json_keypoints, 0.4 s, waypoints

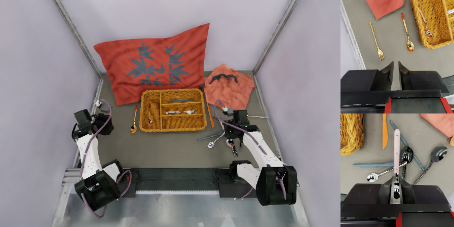R 216 -287 58, 47 11 -87, 22 -97 0, 11. L 236 355 137, 68 -19 -71, -26 -97 1, 15. Camera -165 -2 963, 50 4 -86, 0 -100 -4
{"right": {"points": [159.1, -300.6, 163.2, 212.6, -272.0, 58.4, 219.6, -302.6, 58.4]}, "left": {"points": [154.1, 377.5, 222.3, 231.1, 337.9, 137.4, 240.1, 371.6, 137.1]}}

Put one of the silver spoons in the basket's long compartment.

{"right": {"points": [157.1, -300.7, 219.2, 211.0, -277.5, 114.0, 215.4, -297.0, 113.9]}, "left": {"points": [154.1, 377.5, 222.3, 231.1, 337.8, 137.5, 240.2, 371.7, 137.1]}}
